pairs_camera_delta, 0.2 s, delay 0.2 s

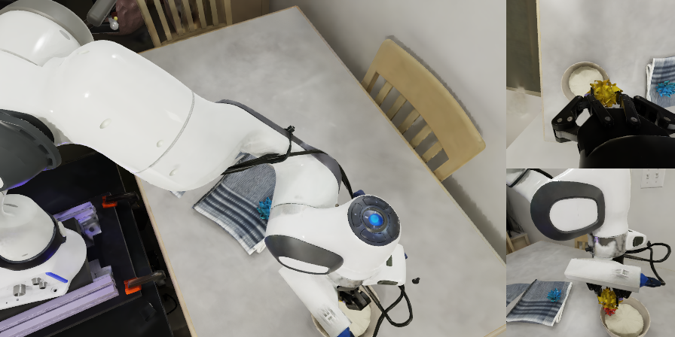R 158 239 790, 1 51 86, -59 -69 41, 48. Camera 931, 0 -52 -85

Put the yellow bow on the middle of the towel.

position x=-99 y=-111 z=+74 rotation rx=-1.6 ry=-8.8 rz=-13.4 grip=-40
